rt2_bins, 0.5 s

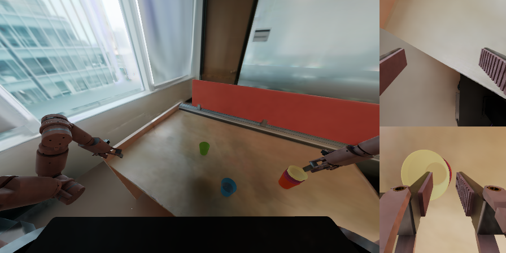R 349 -606 177, 20 13 -97, -4 -99 -14, 29. L 439 437 161, 29 -2 -96, 1 -100 2, 81. Base. Camera 56 2 675, 79 0 -61, 0 -100 0

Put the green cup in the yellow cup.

0 157 182 181 128 128 127 162 128 128 128 128 128 128 0 128 128 128
